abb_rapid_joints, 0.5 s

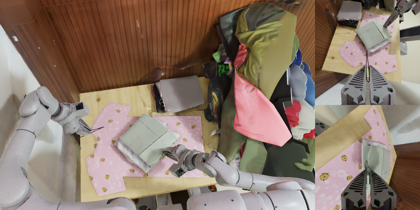R joints -64 -47 -59 -142 -68 -32 60, 384 40 70, 52 43 -74, 57 48 67, 11. L joints -45 81 123 -94 -25 17 -75, 482 379 210, 4 -30 -95, -99 -14 0, 10. Camera -90 151 1303, 52 -8 -85, -16 -99 -1
T_ROB_R: MoveAbsJ [-63.5,-47.3,-59.2,-141.7,-68.3,-31.5,59.9], vmax, fine, tool0;
T_ROB_R: g_MoveTo 11.4;
T_ROB_L: MoveAbsJ [-45.4,81.0,123.1,-94.4,-24.7,16.7,-75.2], vmax, fine, tool0;
T_ROB_L: g_MoveTo 9.6;

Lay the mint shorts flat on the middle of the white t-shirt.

T_ROB_R: MoveAbsJ [-63.4,-47.5,-59.1,-141.4,-67.2,-31.4,60.0], vmax, fine, tool0;
T_ROB_R: g_MoveTo 0.0;
T_ROB_L: g_MoveTo 5.3;
